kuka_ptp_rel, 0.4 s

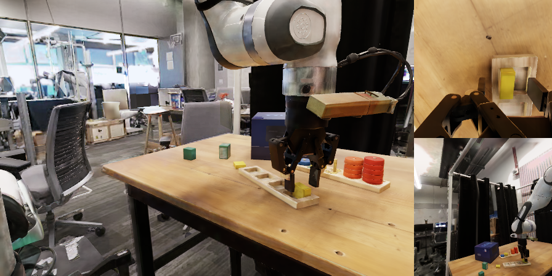R joints -5 5 -3 -138 2 143 -79, 493 -67 31, 0 0 -100, -94 35 0, 50. Camera 59 -307 224, 63 75 -21, 76 -65 -3

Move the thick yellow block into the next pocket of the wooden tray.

PTP_REL {A1 0.05, A2 -0.04, A3 -0.02, A4 -0.09, A5 -0.08, A6 0.24, A7 0.30}
GRIP(10.0)
